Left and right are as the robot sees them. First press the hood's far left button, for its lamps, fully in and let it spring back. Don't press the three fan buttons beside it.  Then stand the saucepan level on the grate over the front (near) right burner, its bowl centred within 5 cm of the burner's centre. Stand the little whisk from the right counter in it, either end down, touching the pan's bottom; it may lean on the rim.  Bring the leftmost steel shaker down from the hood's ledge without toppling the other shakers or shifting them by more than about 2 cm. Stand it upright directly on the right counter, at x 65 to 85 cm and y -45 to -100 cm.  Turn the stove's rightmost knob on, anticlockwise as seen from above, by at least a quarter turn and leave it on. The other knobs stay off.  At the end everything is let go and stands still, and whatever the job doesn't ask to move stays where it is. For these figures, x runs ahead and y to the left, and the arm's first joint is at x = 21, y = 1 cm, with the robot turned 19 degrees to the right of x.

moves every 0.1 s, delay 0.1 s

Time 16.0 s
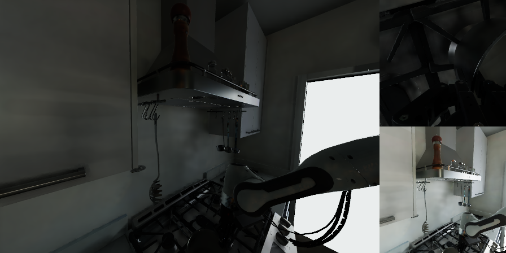C505 R537635365482598490415479451012e639527306

R500502502499500500492
R500502502499500500492
R500502502499500500493
R500502502
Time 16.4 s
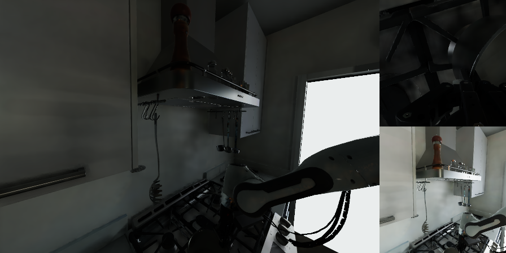C505 R537636365482598490415479451007e639527306

R500502501
hold
hold
R500493499
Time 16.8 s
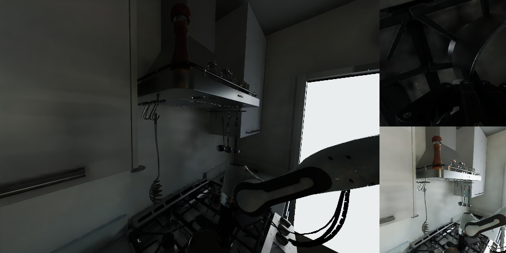C505 R537636366481598490415479451007e638527306

R500484499
R500477499
R501470499
R500470499
R498471500
R498473500
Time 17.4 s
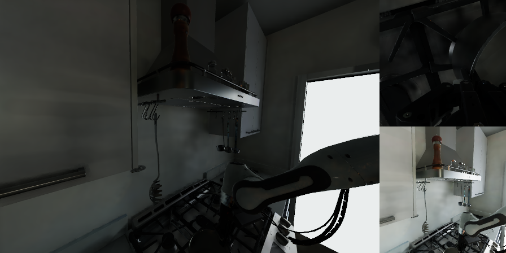C505 R538635366483598488415479452007e638527307

R498474500
R498475499
R498475499
R499477499
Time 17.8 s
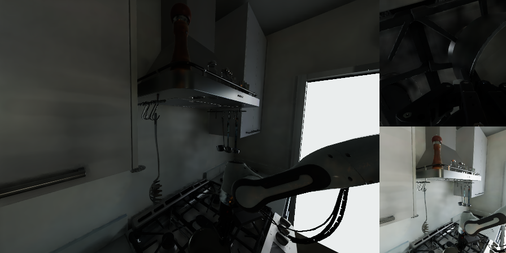C505 R537633366483598488415479451007e639527306

R500483499
R501490498
R501498498
R501503498
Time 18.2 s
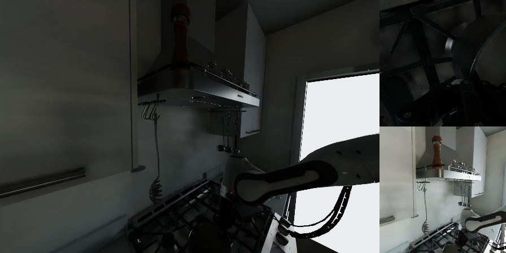C505 R537627366482598490415479451007e640526304

R500505499
R510505510
R520505521
R523503526
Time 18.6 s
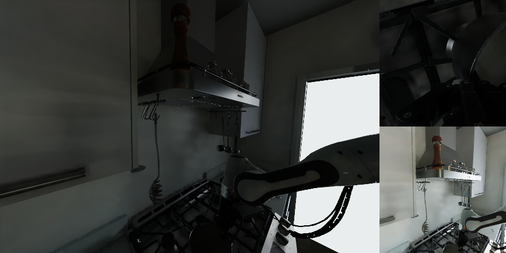C505 R538627367482598490415479452007e641526304

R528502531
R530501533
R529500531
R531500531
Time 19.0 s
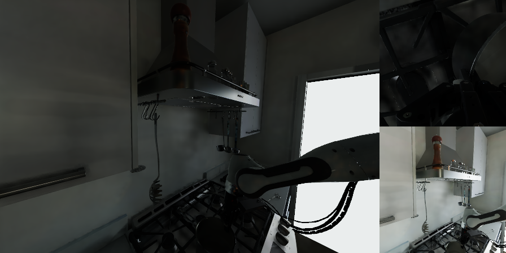C505 R546628376482598490414479453007e642526305

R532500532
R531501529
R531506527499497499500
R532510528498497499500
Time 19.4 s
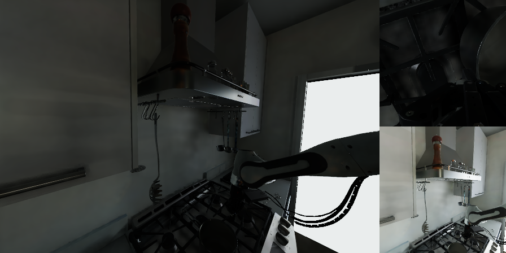C505 R556625387480598491414479453000e643526305

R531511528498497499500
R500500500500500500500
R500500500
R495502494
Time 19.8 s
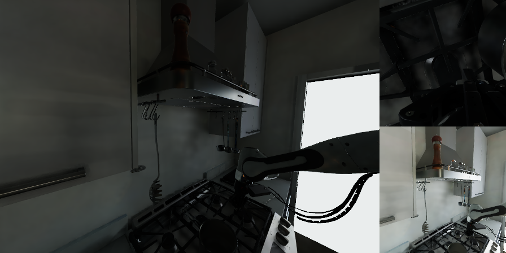C505 R562624394479598492414478454000e644526306

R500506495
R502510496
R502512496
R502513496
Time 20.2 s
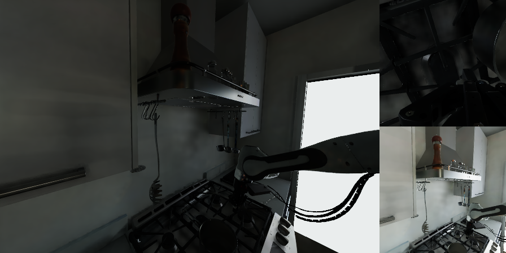C505 R561621393479597493414478453000e645526305

R502513496
R502512497
R501511498
R500508500
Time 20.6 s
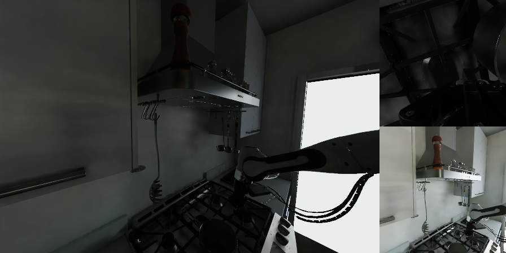C505 R561623392480598492414478453000e645526305

R500504501
R500501502
R500499502
R500498502
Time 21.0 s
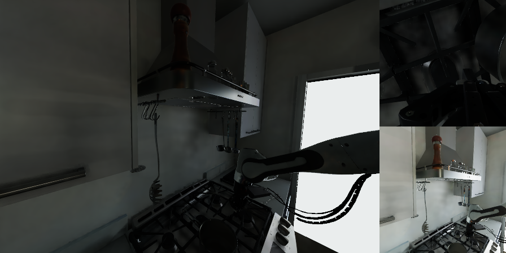C505 R561625392480598490414478454000e644526306

R499498502
R499498502
R492496494501499500536
R486494485501498500536
R479492476501498500533
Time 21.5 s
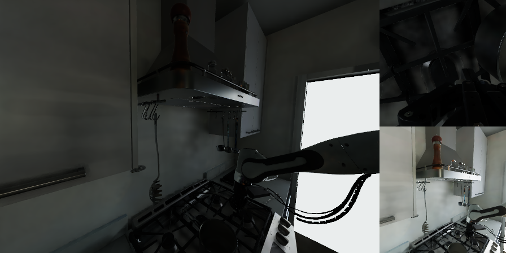C505 R561625391481598491414478453007e644526306

R474491470500498500524
R477499473500499500515
R482508478500499500505
R489518486
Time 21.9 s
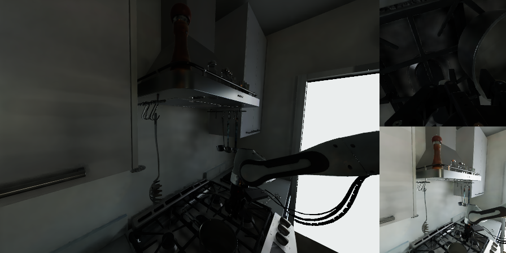C505 R554624384481598491416479450037e643526304

R493526492
R494531495
R493533496
R493527496
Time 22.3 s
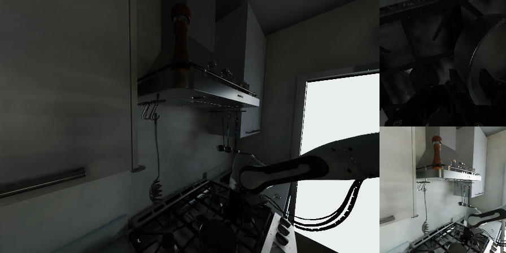C505 R552629382482598491416480450036e642526305

R494521496
R495513496
R496507497
R496504497
